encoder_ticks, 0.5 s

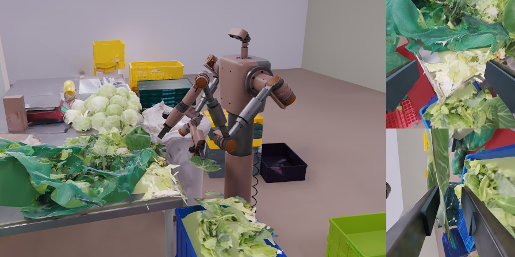R joints 129 -99 -146 -68 68 37 36, 351 249 68, 15 93 -34, 12 -36 -93, 25. L joints -136 -84 94 -112 -32 122 10, 579 366 290, 48 -34 -81, -59 -81 -1, 77. Camera 942 1740 825, -32 -88 -34, -94 34 0
3515,917,385,1269,2823,2472,2461,25,503,1094,3115,769,1684,3439,2160,77

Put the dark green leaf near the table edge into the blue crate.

3496,829,181,1460,2837,2270,2374,21,503,1094,3115,769,1684,3439,2160,78
